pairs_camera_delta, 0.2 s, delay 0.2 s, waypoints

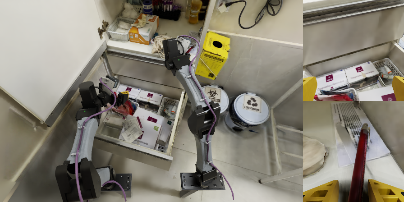R 168 -241 863, 45 -41 79, 87 40 -29, 28. L -157 -62 803, 55 -49 68, 81 51 -29, 82. Camera 590, -2 -56 -83

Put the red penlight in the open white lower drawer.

R: position x=+2 y=+1 z=-1 rotation rx=-0.4 ry=+0.5 rz=-0.6 grip=-13 | L: position x=+1 y=+62 z=-26 rotation rx=-5.3 ry=+7.7 rz=+10.5 grip=+10
